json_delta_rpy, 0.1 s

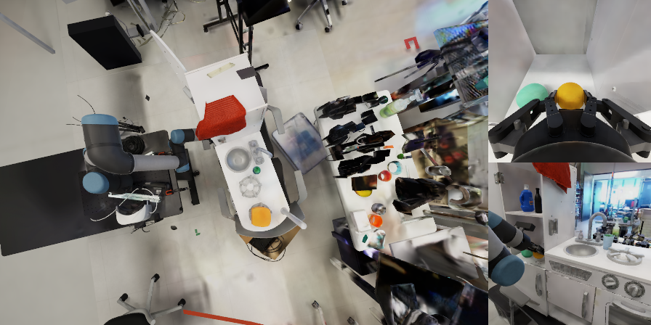R 694 191 53, 76 11 -64, 14 -99 0, 52. Camera 787 -155 1200, 2 11 -99, 98 -20 0

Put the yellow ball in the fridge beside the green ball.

{"arm": {"position": {"x": 0.4, "y": -0.1, "z": -2.4}, "grip": 0.14}}
